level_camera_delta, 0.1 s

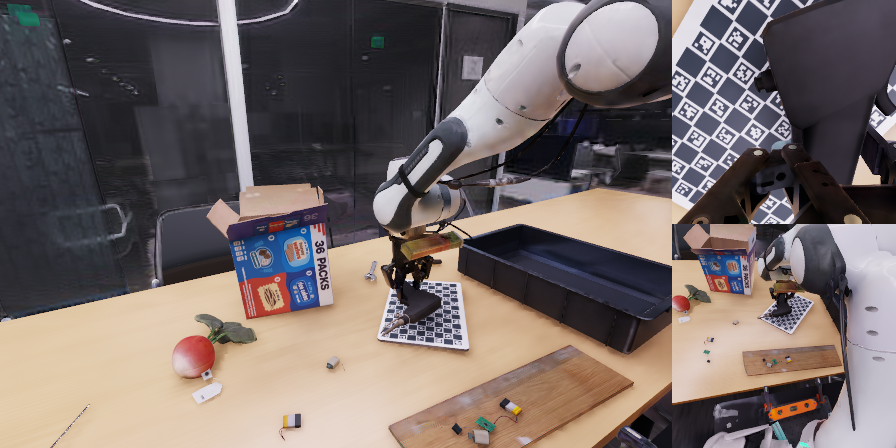R 174 444 734, 7 100 -1, -93 6 -37, 45. Camera 506, -1 32 95, 100 2 0

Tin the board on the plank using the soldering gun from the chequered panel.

R528457465506500492460
